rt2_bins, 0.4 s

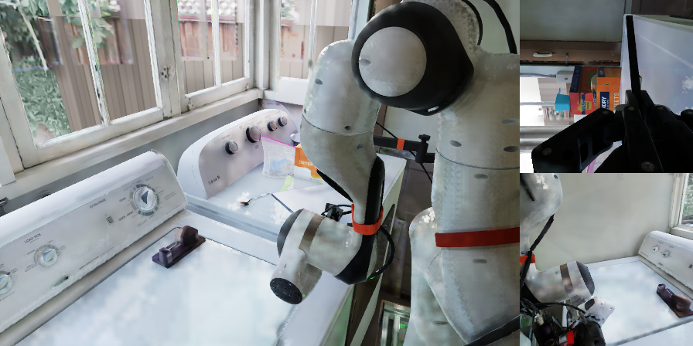R 235 -340 93, -11 -99 -5, 0 5 -100, 8. Camera 130 475 606, 34 -83 -44, -93 -38 0

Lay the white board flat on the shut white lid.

0 144 161 127 130 129 137 255
